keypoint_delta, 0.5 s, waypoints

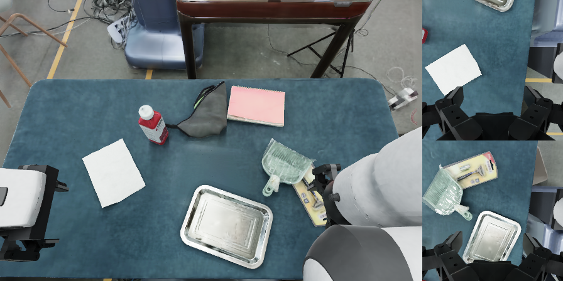R 210 459 40, 2 100 -3, 3 -3 -100, 85. L -287 443 35, 2 100 0, 5 -1 -100, 85. Camera 758, 0 92 39, 100 0 0

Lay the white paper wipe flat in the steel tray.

R578500491520498500471502504 L503557534511501525487501476
